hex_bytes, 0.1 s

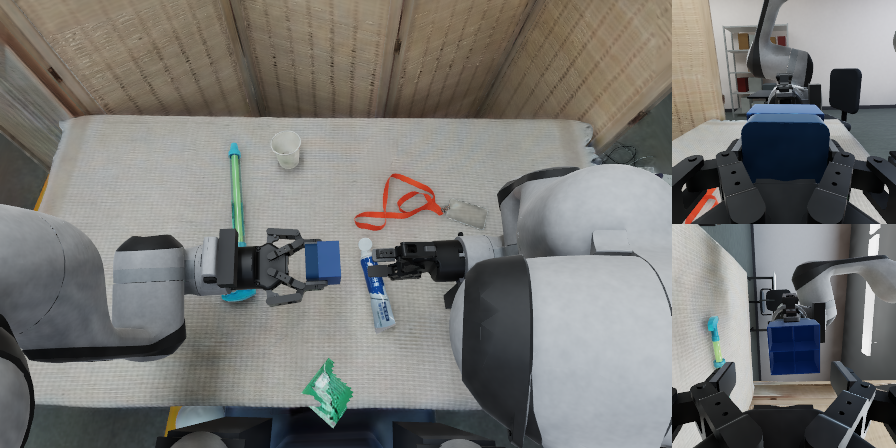R 69 658 207, -100 0 -5, 0 -100 1, 85. L -29 644 202, 100 2 6, 6 4 -100, 60. Camera 846, 0 92 40, 100 0 0

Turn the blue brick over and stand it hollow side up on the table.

800800800800800800004808805803804804808C2E
